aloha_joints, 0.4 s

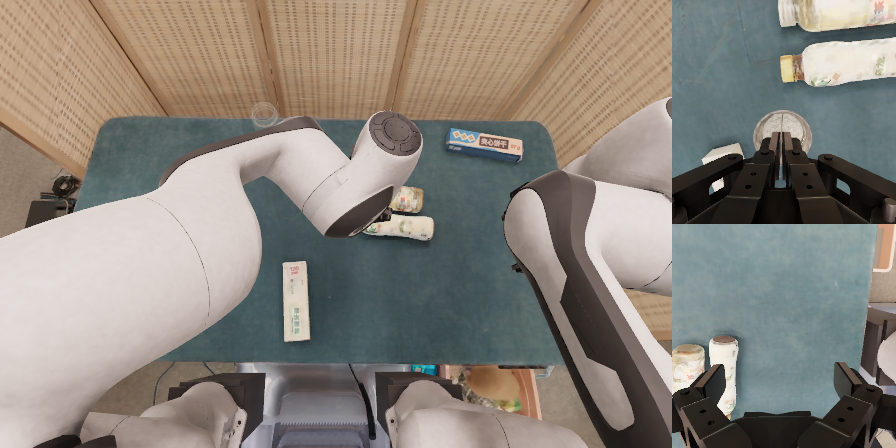R joints -6 -40 -10 -152 -7 111 33, 315 -353 313, -2 1 -100, -100 -1 2, 85. L joints -5 4 -36 -129 10 130 -80, 402 -86 202, 4 8 -100, -23 -97 -9, 2. Camera 139 -32 877, 35 -2 -94, -1 -100 2
[-0.096, 0.076, -0.636, -2.243, 0.176, 2.271, -1.402, 0.03, -0.109, -0.699, -0.183, -2.648, -0.118, 1.930, 0.572, 1.00]

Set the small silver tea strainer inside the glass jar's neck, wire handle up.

[-0.049, 0.069, -0.589, -2.163, 0.157, 2.177, -1.275, 0.00, -0.109, -0.699, -0.183, -2.648, -0.118, 1.930, 0.572, 1.00]
